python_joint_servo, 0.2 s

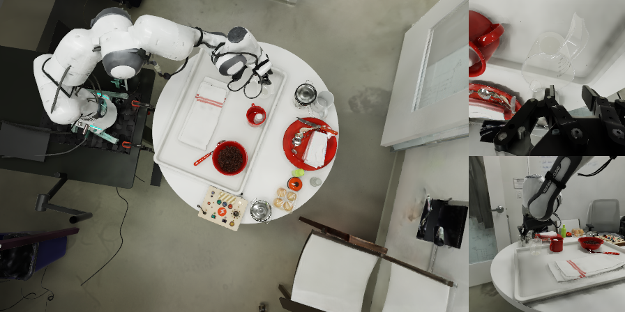R joints 30 48 -10 -89 -16 160 37, 752 273 115, 46 -4 -89, -2 100 -6, 43. Camera 675 -247 1351, -2 11 -99, 99 15 0
arm.servo_j([0.515, 0.843, -0.177, -1.558, -0.282, 2.797, 0.650])
arm.gripper.move(0.043)

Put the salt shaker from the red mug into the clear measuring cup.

arm.servo_j([0.363, 0.719, -0.040, -1.583, -0.193, 2.593, 0.449])
